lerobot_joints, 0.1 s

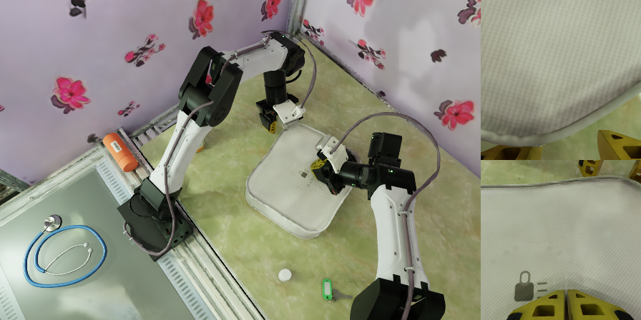R joints 37 142 126 -49 -44 -56, 376 127 101, -19 73 -66, 97 24 -1, 0. L joints 7 133 109 -79 25 114, 402 290 58, -15 -45 -88, -97 23 5, 36. Camera 30 2 837, 25 32 -91, 78 -62 0
{"right_j1.pos": 37.2, "right_j2.pos": 142.4, "right_j3.pos": 126.4, "right_j4.pos": -49.4, "right_j5.pos": -43.6, "right_j6.pos": -55.9, "right_grip.pos": 0, "left_j1.pos": 6.5, "left_j2.pos": 132.9, "left_j3.pos": 109.0, "left_j4.pos": -79.0, "left_j5.pos": 25.0, "left_j6.pos": 113.6, "left_grip.pos": 38}

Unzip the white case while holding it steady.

{"right_j1.pos": 37.3, "right_j2.pos": 144.1, "right_j3.pos": 125.3, "right_j4.pos": -51.5, "right_j5.pos": -41.3, "right_j6.pos": -56.1, "right_grip.pos": 0, "left_j1.pos": 6.1, "left_j2.pos": 128.6, "left_j3.pos": 102.3, "left_j4.pos": -76.4, "left_j5.pos": 30.3, "left_j6.pos": 111.7, "left_grip.pos": 39}
